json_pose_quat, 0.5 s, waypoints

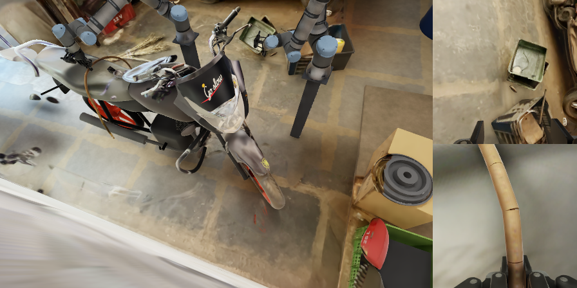R 650 -904 933, 0 0 -100, 16 -99 0, 17. L -110 108 816, -63 -36 -69, -73 -1 68, 71. Camera 1258 592 2006, -37 -32 -88, -47 88 -12
{"right": {"position": [0.650, -0.904, 0.933], "rotation": [0.001, 0.997, 0.078, -0.002], "gripper": 0.017}, "left": {"position": [-0.110, 0.108, 0.816], "rotation": [0.373, 0.697, -0.598, -0.134], "gripper": 0.071}}

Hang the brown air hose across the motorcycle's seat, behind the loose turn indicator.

{"right": {"position": [0.649, -0.904, 0.938], "gripper": 0.057}, "left": {"position": [-0.109, 0.108, 0.816], "rotation": [0.373, 0.697, -0.598, -0.135], "gripper": 0.070}}
